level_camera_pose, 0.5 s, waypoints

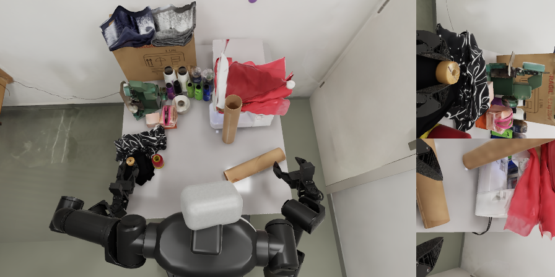R 357 1153 310, -16 58 80, 98 -1 20, 92. L -398 1287 326, 5 25 97, 100 0 -5, 40. Camera 1337, 0 94 33, 100 0 0
R589788328484558580598499520092 L400822332505525597600500495040

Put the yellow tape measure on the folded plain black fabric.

L400823331505526597600500495000
